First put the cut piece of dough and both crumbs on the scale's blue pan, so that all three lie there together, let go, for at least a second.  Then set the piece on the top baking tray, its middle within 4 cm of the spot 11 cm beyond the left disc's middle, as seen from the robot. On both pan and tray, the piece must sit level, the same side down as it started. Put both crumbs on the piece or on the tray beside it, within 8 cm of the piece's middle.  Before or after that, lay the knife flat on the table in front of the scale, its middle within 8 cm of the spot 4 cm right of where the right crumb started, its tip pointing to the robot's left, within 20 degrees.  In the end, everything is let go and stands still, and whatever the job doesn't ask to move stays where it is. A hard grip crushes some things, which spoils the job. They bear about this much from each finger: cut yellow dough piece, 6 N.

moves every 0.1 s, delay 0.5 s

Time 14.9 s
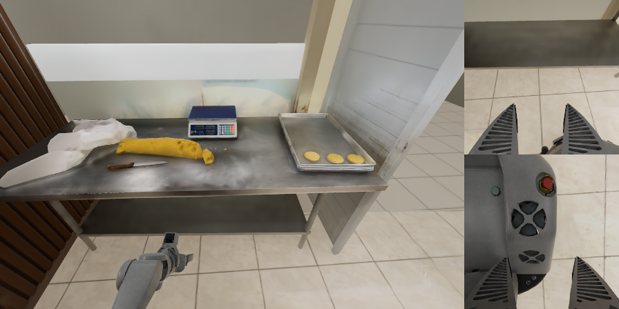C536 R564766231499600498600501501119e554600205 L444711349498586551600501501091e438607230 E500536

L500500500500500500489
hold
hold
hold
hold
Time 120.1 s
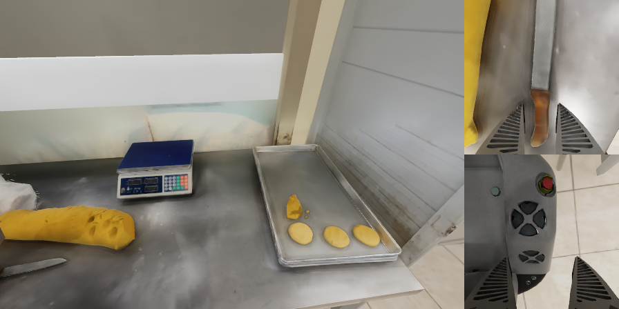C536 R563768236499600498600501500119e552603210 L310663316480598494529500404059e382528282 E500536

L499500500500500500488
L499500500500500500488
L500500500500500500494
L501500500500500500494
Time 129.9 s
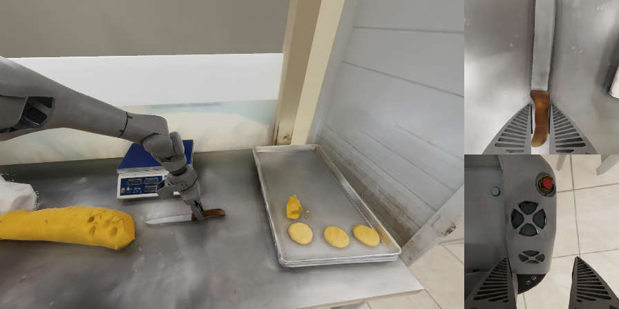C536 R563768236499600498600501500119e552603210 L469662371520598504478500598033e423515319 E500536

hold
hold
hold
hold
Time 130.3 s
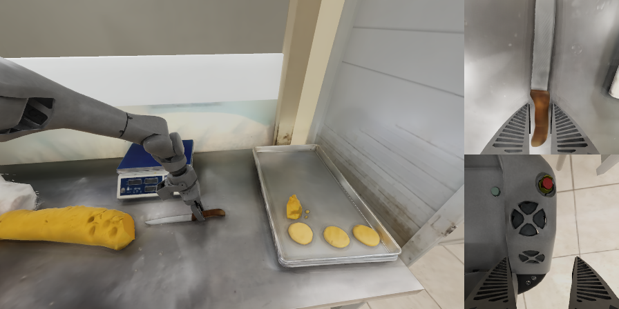C536 R563768236499600498600501500119e552603210 L469663371520598505478500598047e423515319 E500536

L500494499
L500488499
L499484500
L499483501
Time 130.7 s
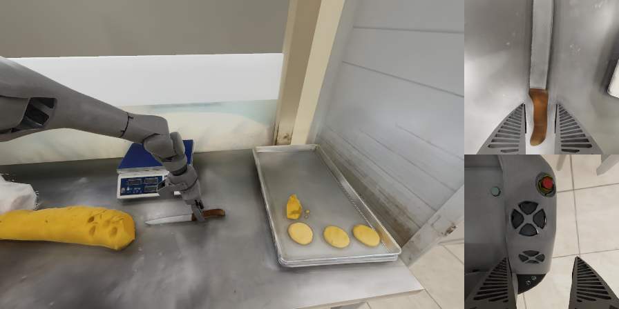C536 R563768236499600498600501500119e552603210 L469663372520598505478500598057e423515319 E500536

L499483501
L499484501
L499490501
L499495501
L500498500
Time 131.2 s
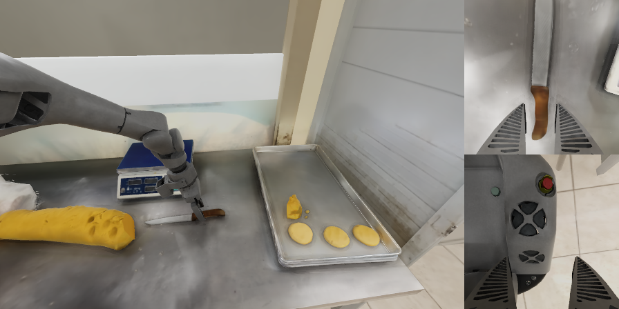C536 R563768236499600498600501500119e552603210 L470658371520598504479500598057e422512318 E500536

hold
hold
hold
hold
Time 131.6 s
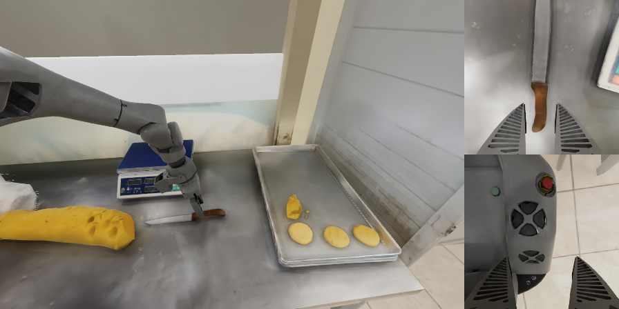C536 R563768236499600498600501500119e552603210 L469655372520598505479500598057e422510317 E500536

hold
L496485496e493489494
L489454487e480466480
L485430479e470451466
L490436483e474458467
L495466493e486479481
L497490500
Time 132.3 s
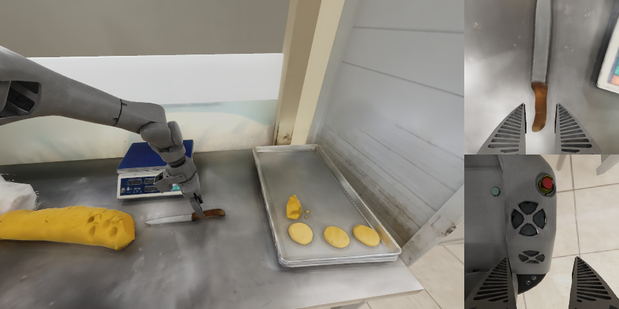C536 R563768236499600498600501500119e552603210 L469653371520598504478500598057e421508316 E500536

hold
hold
hold
hold
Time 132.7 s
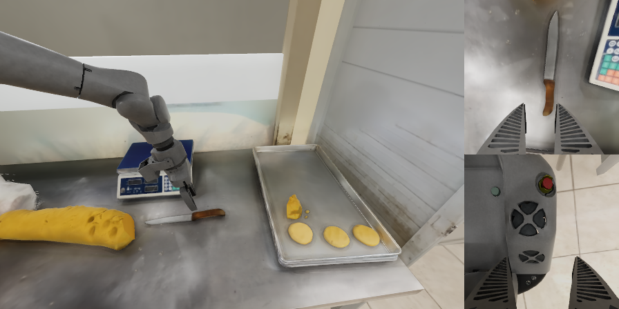C536 R563768236499600498600501500119e552603210 L466633364520598504479500598057e413495307 E500536

hold
hold
hold
hold
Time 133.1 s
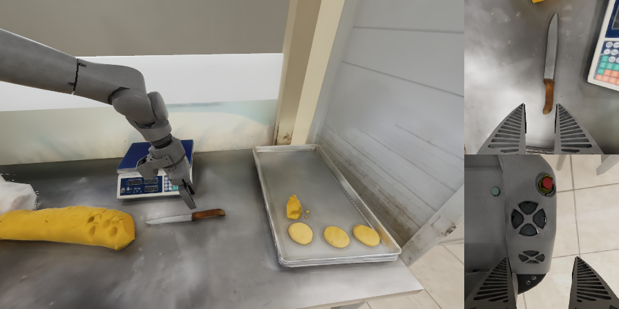C536 R563768236499600498600501500119e552603210 L465632363520598504478500598057e412494306 E500536

hold
hold
hold
hold
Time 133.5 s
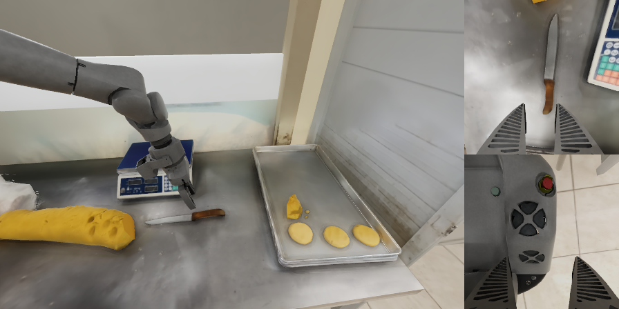C536 R563768236499600498600501500119e552603210 L465632363520598504478500598057e412494306 E500536

hold
hold
hold
hold
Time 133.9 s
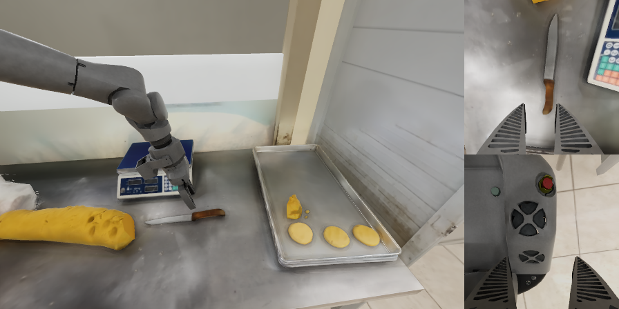C536 R563768236499600498600501500119e552603210 L465632363520598504478500598057e412494306 E500536

done
